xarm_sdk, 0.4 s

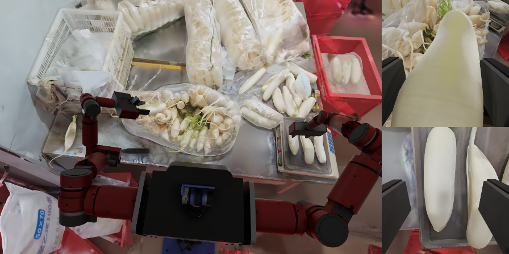R 465 -542 215, 17 -11 -98, -2 -99 11, 59. L 483 285 335, 30 -74 -60, -82 -52 23, 59. Camera -104 13 1317, 45 3 -89, 9 -100 1
right.set_servo_cartesian([465.3, -541.7, 214.8, 173.7, -9.6, -0.1])
right.set_gripper_position(638)
left.set_servo_cartesian([482.8, 285.4, 334.8, 158.7, -49.9, -41.3])
left.set_gripper_position(639)

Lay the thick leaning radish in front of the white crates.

right.set_servo_cartesian([465.4, -541.6, 214.9, 173.7, -9.7, -0.1])
right.set_gripper_position(623)
left.set_servo_cartesian([483.0, 295.3, 337.1, 157.6, -51.3, -40.2])
left.set_gripper_position(194)
